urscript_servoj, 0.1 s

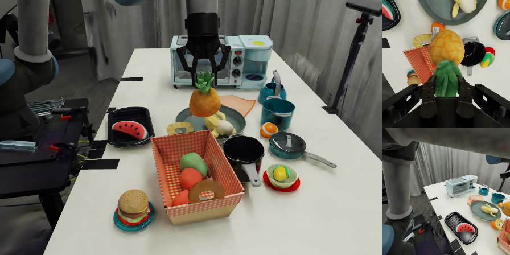R joints -211 -69 82 -112 -106 -111, 608 -294 269, -2 -31 -95, 98 -20 5, 35. Camera 450 -928 542, 16 83 -54, 98 -19 0
servoj([-3.6899, -1.1973, 1.4249, -1.9516, -1.8501, -1.9308])
rq_move(150)

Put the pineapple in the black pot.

servoj([-3.6960, -1.0475, 1.2345, -1.9677, -1.8829, -2.1088])
rq_move(255)
